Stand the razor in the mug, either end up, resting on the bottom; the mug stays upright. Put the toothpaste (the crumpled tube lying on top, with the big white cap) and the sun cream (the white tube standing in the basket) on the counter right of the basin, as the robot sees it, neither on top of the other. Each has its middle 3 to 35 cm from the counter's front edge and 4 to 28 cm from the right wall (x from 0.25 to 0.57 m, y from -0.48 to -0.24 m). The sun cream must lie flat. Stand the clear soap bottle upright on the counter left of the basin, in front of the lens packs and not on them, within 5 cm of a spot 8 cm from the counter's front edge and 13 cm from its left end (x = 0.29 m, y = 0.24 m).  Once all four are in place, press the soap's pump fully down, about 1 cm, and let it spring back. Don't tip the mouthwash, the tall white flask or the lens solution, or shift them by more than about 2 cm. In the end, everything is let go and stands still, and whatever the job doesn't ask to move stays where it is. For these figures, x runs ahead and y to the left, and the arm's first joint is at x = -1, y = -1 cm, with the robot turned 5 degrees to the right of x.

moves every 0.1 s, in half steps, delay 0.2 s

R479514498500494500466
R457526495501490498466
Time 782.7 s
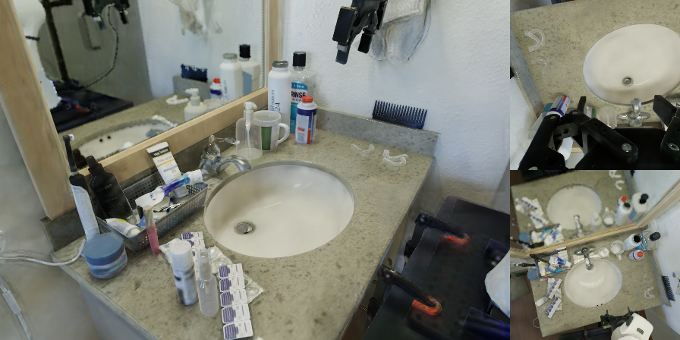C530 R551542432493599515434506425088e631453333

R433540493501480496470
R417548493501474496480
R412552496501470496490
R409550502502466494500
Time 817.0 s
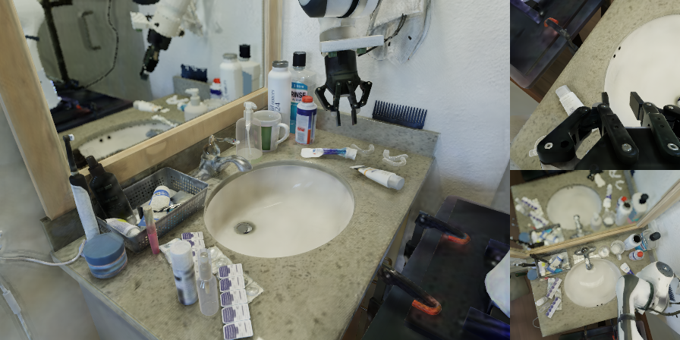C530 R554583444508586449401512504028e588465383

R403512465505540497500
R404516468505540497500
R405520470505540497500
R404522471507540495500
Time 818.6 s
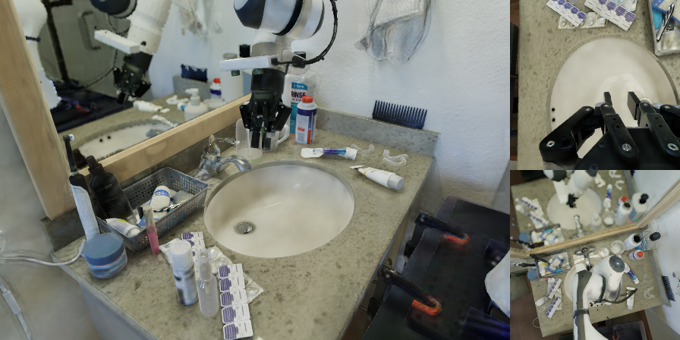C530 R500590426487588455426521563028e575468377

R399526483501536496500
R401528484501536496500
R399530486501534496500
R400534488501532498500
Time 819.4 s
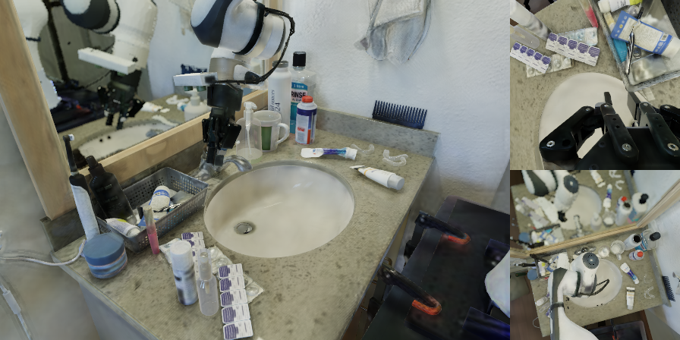C530 R473597417481590461446524581028e564476375

R435528500500522500500
R443524502499520502500
R450520500499518502500
R456518502499516502500
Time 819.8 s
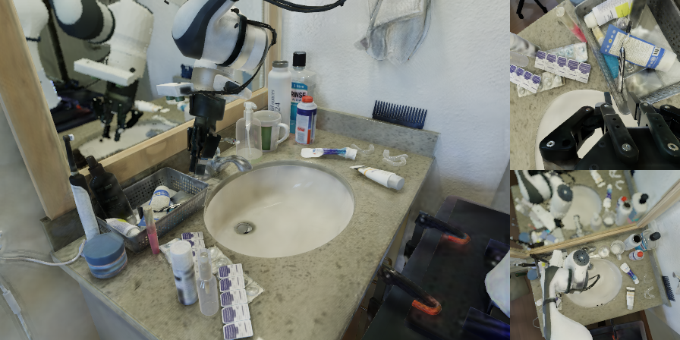C530 R466600416480590462450525583028e560480375

R462516502500516503500
R466514503500514503500
R470514501500514503500
R472516500500512503500
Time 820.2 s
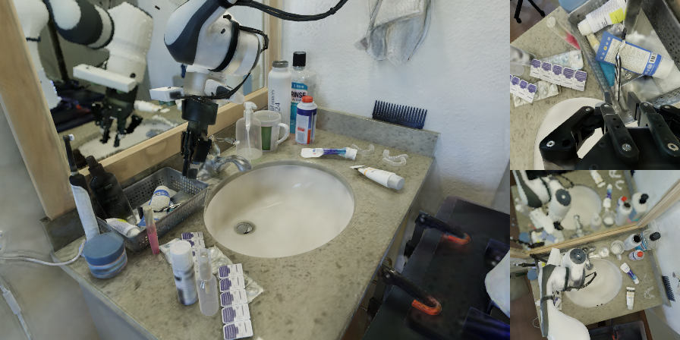C530 R462602415480590462453525584028e557483375

R472518500500512503500
R474516499500512503500
R477514502500512503500
R482510503500512503500
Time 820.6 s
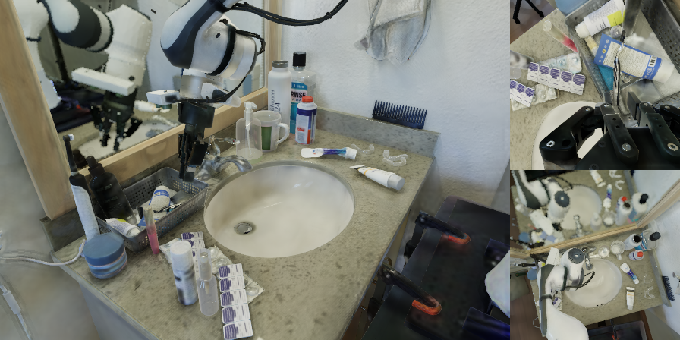C530 R461603414480590462453525585028e556484375

R483506504499512504500
R483504504499512504500
R483504504499512504500
R489504504499508502500
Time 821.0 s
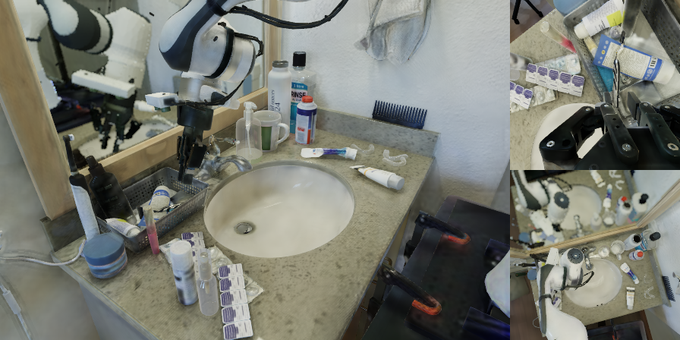C530 R460604414479590462454525585028e556485375

R493504502
R497502503
hold
hold
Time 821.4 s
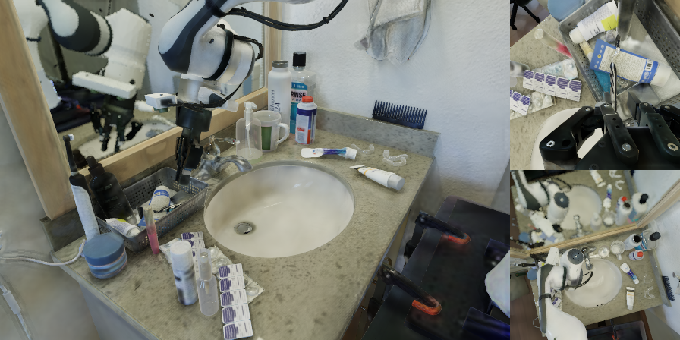C530 R459605414477590463457525587028e556485376

hold
hold
hold
hold
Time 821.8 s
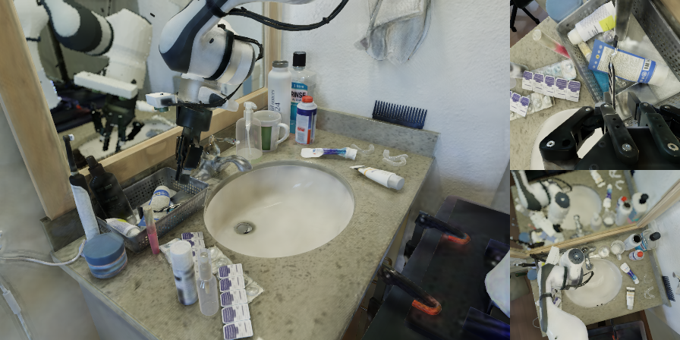C530 R459605415477590463457525587028e555486376

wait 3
R494516498
R485534496
R479550490
R478558489
R481546492
R482538493
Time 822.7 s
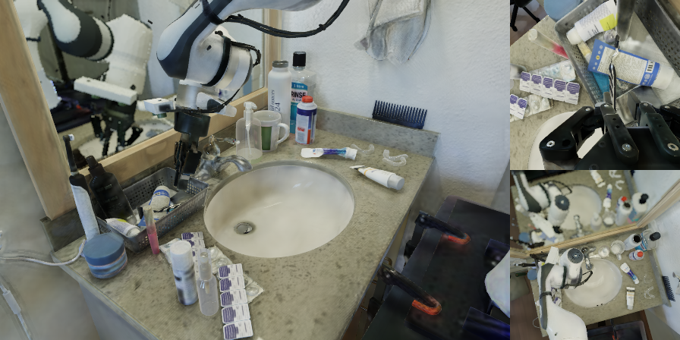C530 R457610413478590462457526586028e554488377

R484530494
R484526494
R487522494
R491518492
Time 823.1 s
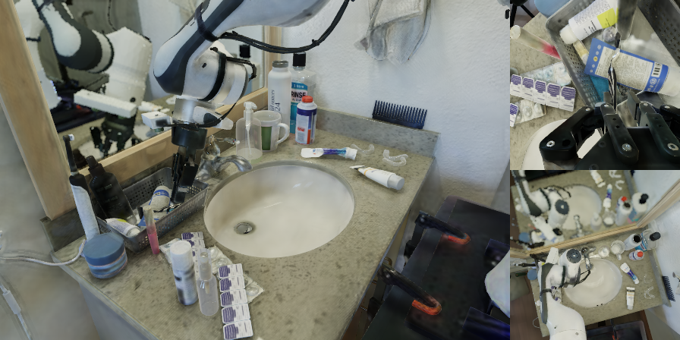C530 R455615412478590462457526586028e552492377

R495516490
R498514487
R500512484
R500510487
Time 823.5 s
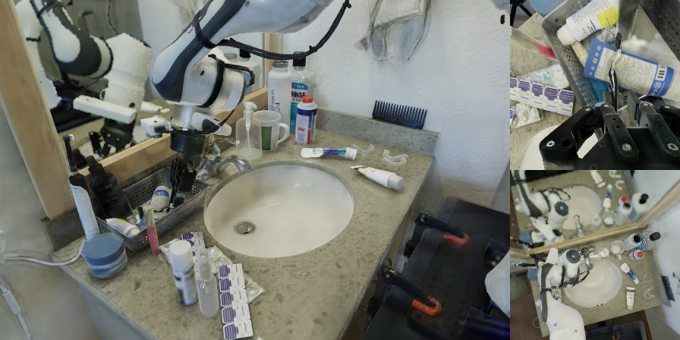C530 R455618410478590462457527587028e551494377

R503506490
R504504493
R505504494
R505502494
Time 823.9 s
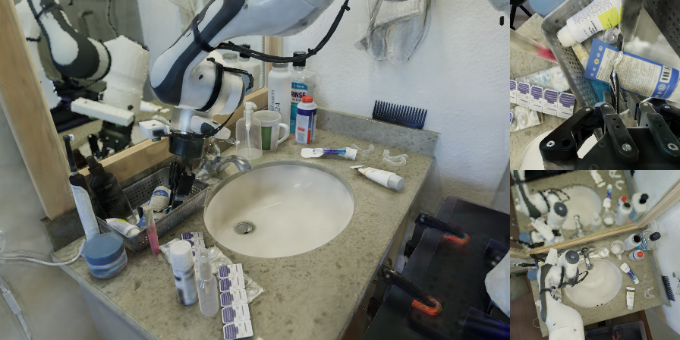C530 R454619409478590462457526586028e550494377

R505502494
R507502495
R507500495
R507496498
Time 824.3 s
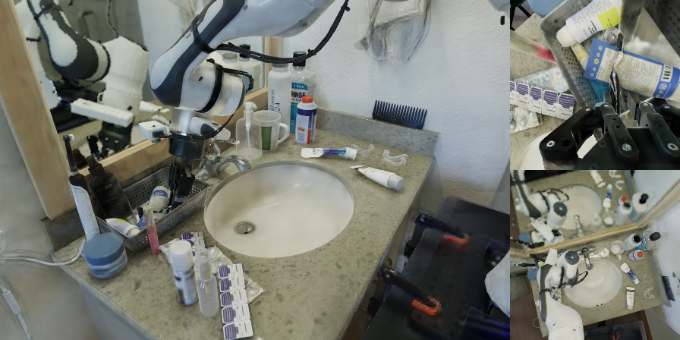C530 R454620409477590462458526587028e550494377

R506494502
R506492502
R505492504
R504494501
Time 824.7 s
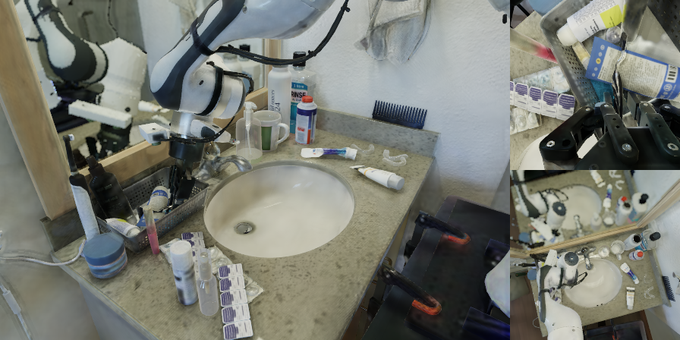C530 R454620409477590463457525587028e550494376

R503496500
hold
hold
hold
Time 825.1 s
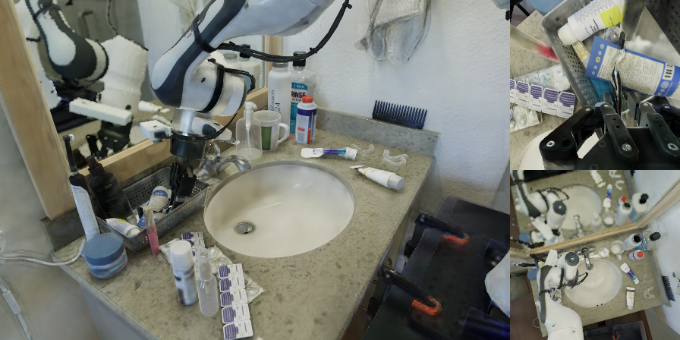C530 R455619409477590463457525587028e550493376

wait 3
R500500500500500500472
R500500500500500500472
R500500500500500500476
R500500500500500500486
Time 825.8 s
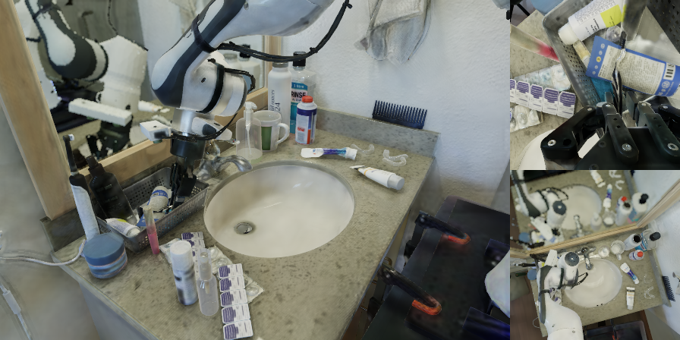C530 R455619409477590463457525587014e550493376

R500500500500500500487
R500500500500500500487
R500474503500500500487
R502450504
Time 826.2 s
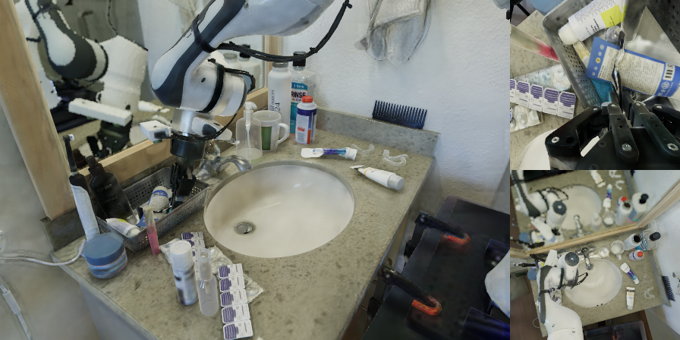C530 R455619409477590463457525587013e551492376

R506424508
R511406509501498498490
R525402511504492495490
R537404513508486491490
R551414514512476486490
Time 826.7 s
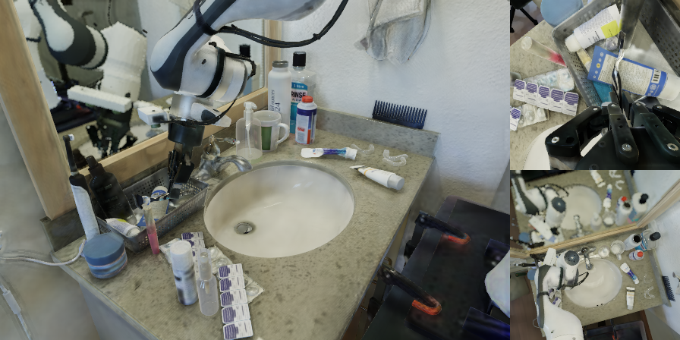C530 R454607411476590463455523586013e553487375

R561422518516470482490
R565428519518464481490
R567430523521460481490
R567432523521458481490
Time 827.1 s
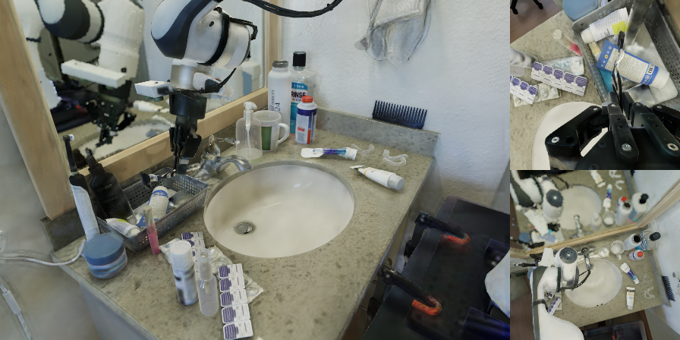C530 R461595414486593466445521581013e558481372

R567430526523456483490
R565432529521456484490
R565432531521456484490
R568434537523454485490
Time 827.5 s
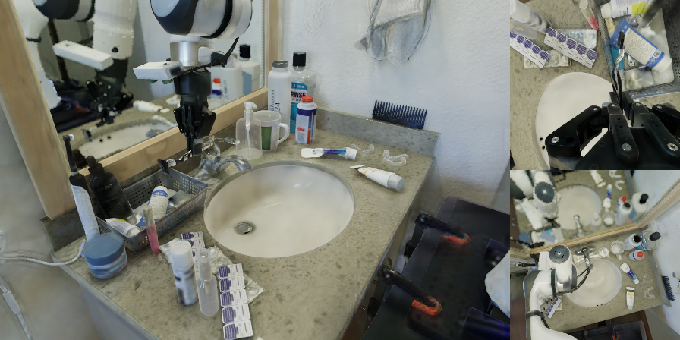C530 R470584417500597475430518569013e562475370

R569436540526454485490
R568440547527454486490
R568444550529452488490
R567450557527452489490
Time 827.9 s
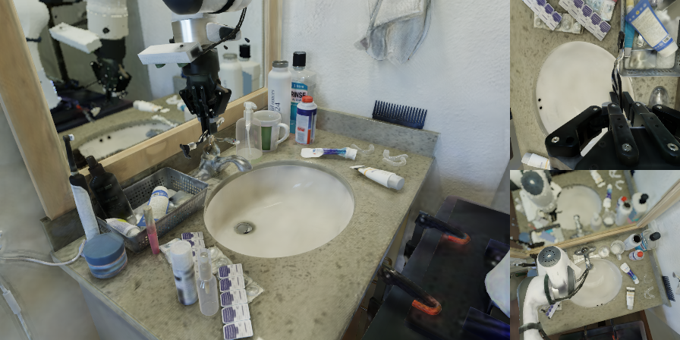C530 R479575423510599488417516554013e566471367

R566454561528452492490
R561460567529452496490
R556466573533452499490
R552472575533450502490
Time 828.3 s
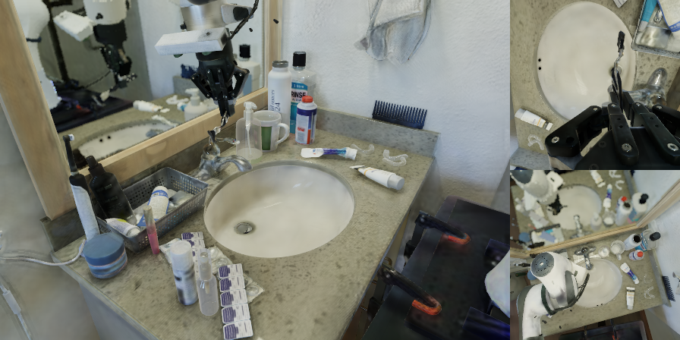C530 R489568432517599503407515535013e572466365

R550476577531450503490
R548478577531450503490
R545480580533450504490
R542480580532450506490
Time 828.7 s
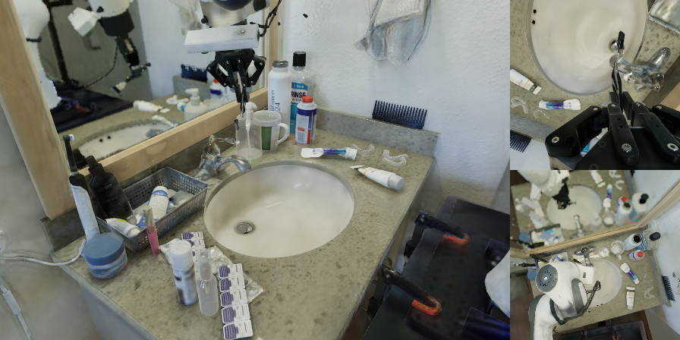C530 R497565444514597521402511514013e579461363

R542480580532450506490
R541480582530450507490
R538480582530450507490
R532482582530448507490
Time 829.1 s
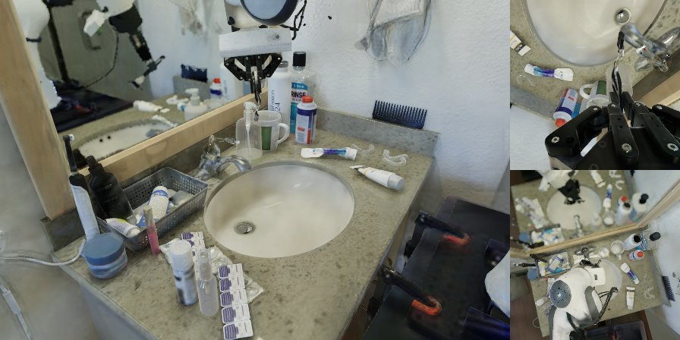C530 R504563457505593538401509493013e585458363

R527486583530448507490
R520492585530448507490
R513496587529450509490
R502504588528452510490
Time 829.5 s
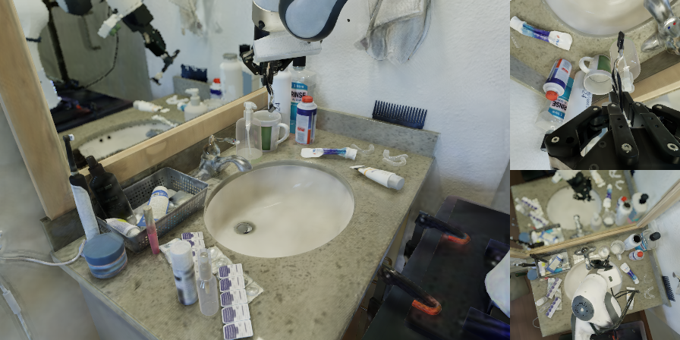C530 R510562470492586550405507471013e590457365

R492512593528452510490
R479524593525454511490
R468534593525456511490
R458540590521460512490
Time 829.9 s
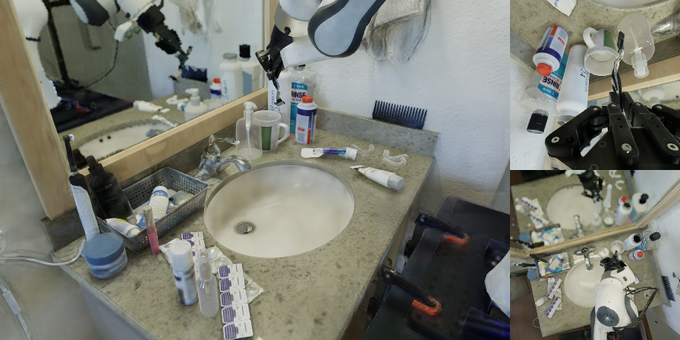C530 R513563482475579556413507452013e590459371

R453536586518464513490
R453528578517470511490
R455520569514474512490
R454514558512478510490
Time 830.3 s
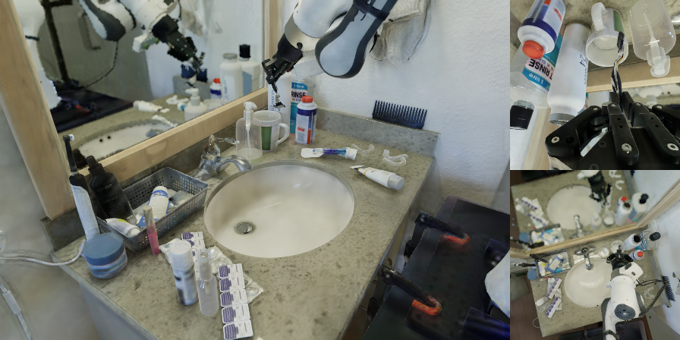C530 R511570493461573557422507438013e589465383

R456510549512480510490
R460506545511482509490
R463506537509484508490
R467502530506488508490
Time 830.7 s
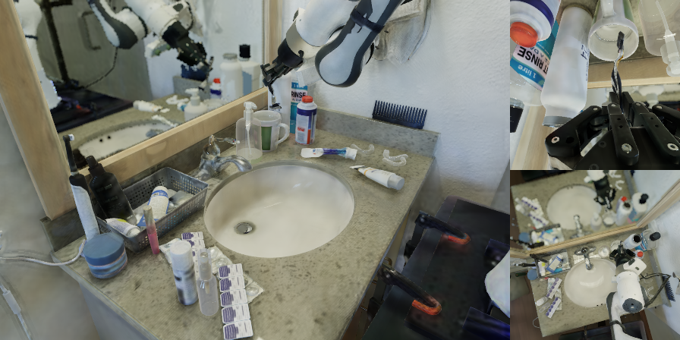C530 R509572498456570556426507433013e590469390

R468502528506488508490
R467504527508488506490
R468504528508490506490
R470504527508490506490
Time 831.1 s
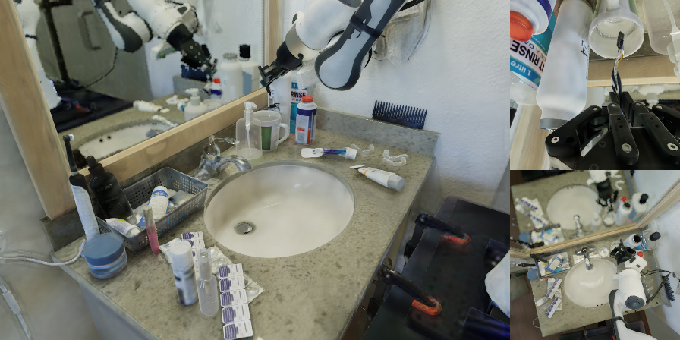C530 R508573500453569556428507431013e590472394

R472502521505492507490
R475498518505492507490
R477496515505492507490
R480494514506494505490
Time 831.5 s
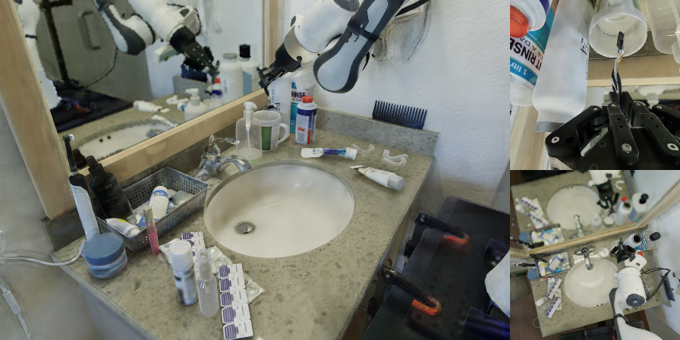C530 R506574501452568556429507430013e590474396

R480494514505494504490
R482496511505494504490
R487498510
R495500506
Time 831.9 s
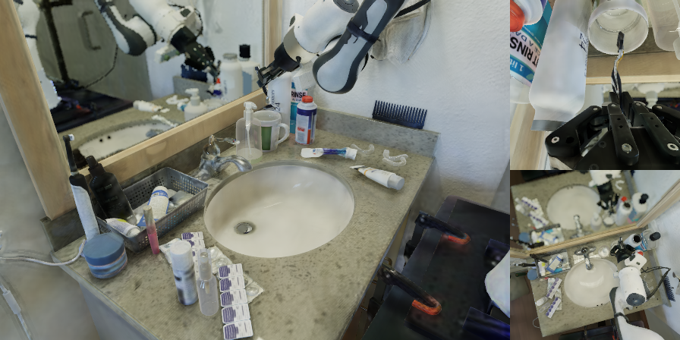C530 R504574503450566556431508428013e590475397

hold
hold
hold
R500498497
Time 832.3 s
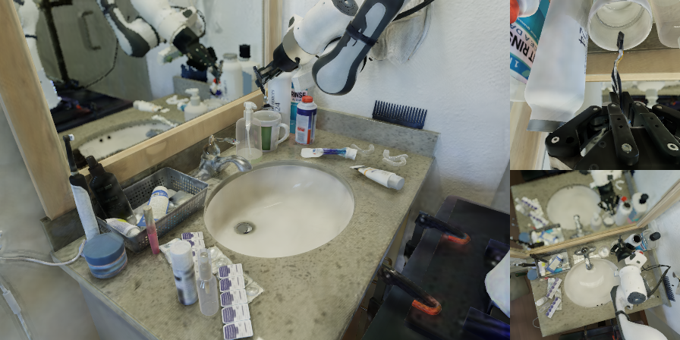C530 R504574504449565556431507428013e590476398

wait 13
R499518502
R496536505
R496554505
R495568506
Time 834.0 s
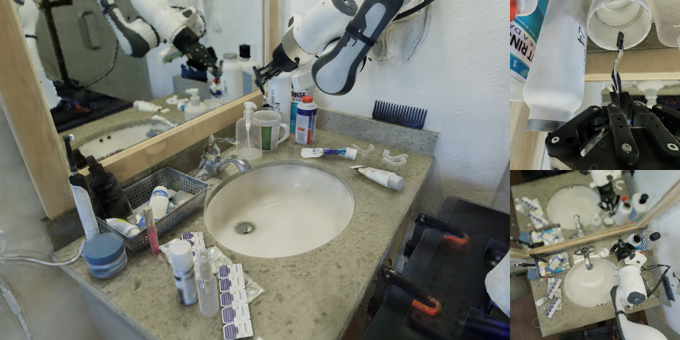C530 R504574504449565556431508428013e589477399

R492574506
R492576506
R492574509
R491568511
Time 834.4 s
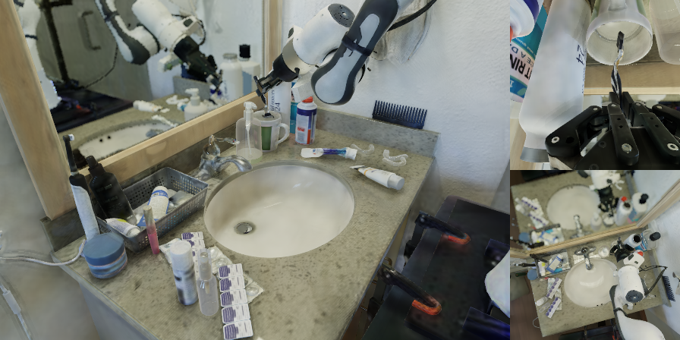C530 R505583503449567555431507428013e586480400

R490550512
R490542515
R490536515
R490534515
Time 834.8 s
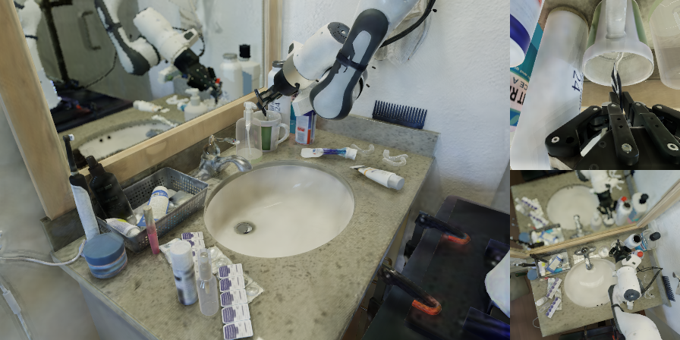C530 R505592502449567554431506428013e582485403

R491534514
R490526512
R492524509
R496520507
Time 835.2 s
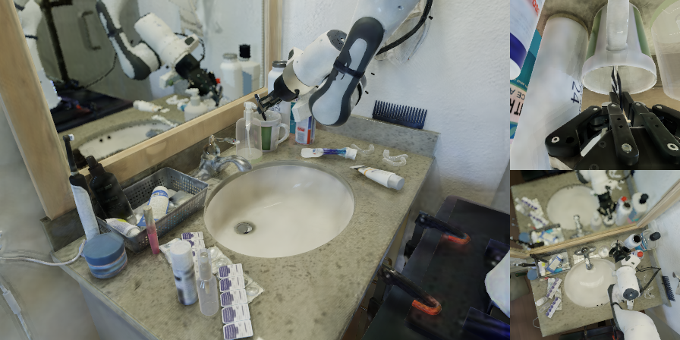C530 R505595502449567554431506428013e581487403

R499522504e492518509
R502522501e495516509
R498520499
R498518496
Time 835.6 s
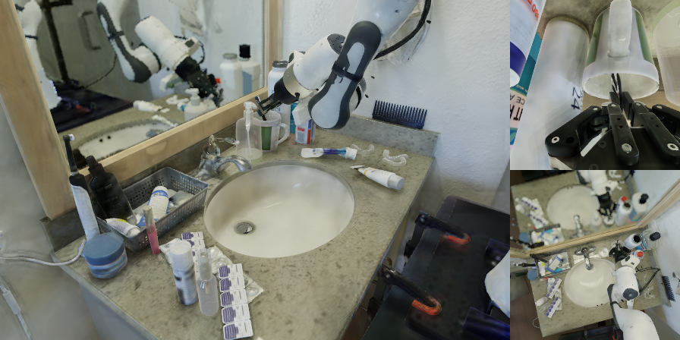C530 R505597503450566555431507428013e580488404

R498514499
R500510500
R499510502
R499510502
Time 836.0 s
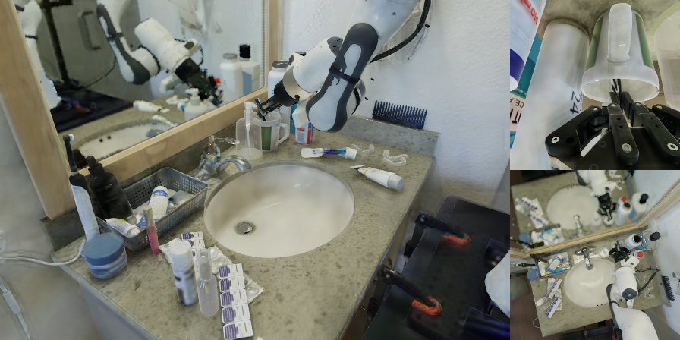C530 R505598502449566555431508428013e580489404

R498510499
R498508499
R499504502
hold
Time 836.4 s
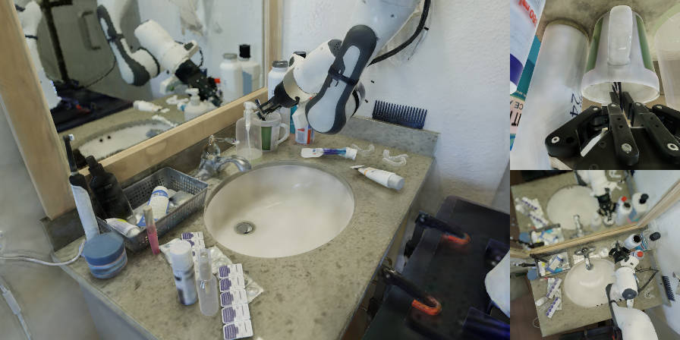C530 R505599502449565556431507428013e580490405

hold
R499496502
R499496502
hold
